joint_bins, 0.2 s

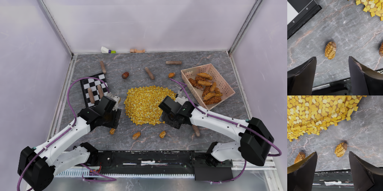R joints 52 77 51 -44 14 73, 177 -86 94, 40 11 -91, -34 -91 -26, 55. L joints -34 57 37 -45 -7 -15, 174 201 92, 42 -15 -89, -29 -96 2, 51. Camera -153 0 959, 49 4 -87, 1 -100 -4

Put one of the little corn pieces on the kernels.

135 139 131 123 127 151 166 131 132 120 132 133 136 155
